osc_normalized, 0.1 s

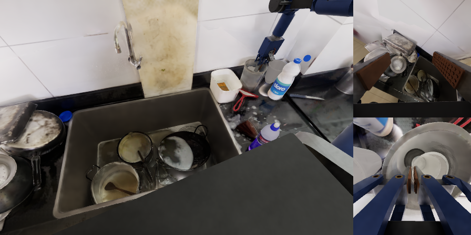R 550 -719 126, 4 5 -100, 6 100 6, 4. L 328 520 484, 80 -2 -60, 27 -88 40, 75. Base. Head -21 55. Camera 17 -23 730, 54 -21 -81, -38 -92 -1

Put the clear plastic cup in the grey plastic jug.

[0.001, -0.001, -0.002, 0.000, 0.000, 0.000, 0.60, 0.000, 0.000, 0.000, 0.000, 0.000, 0.000, -1.00, 0.000, 0.000, 0.000, 0.000, 0.000]
